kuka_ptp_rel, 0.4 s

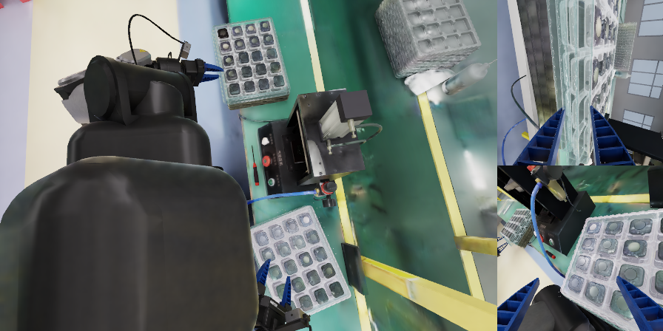R joints 34 -44 -7 -123 78 -56 46, 204 -181 166, 38 76 -52, 53 -64 -56, 102. L joints 47 23 30 -74 -33 -52 -58, 93 532 90, 90 11 -42, 42 5 91, 33. Camera 142 3 923, 2 19 -98, 99 -12 0

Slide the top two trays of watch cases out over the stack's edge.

R: PTP_REL {A1 -4.80, A2 -0.68, A3 3.30, A4 3.62, A5 -3.42, A6 -4.37, A7 0.39}
L: PTP_REL {A1 1.57, A2 -1.48, A3 0.41, A4 0.67, A5 0.34, A6 -2.43, A7 1.57}
L: GRIP(0.0)
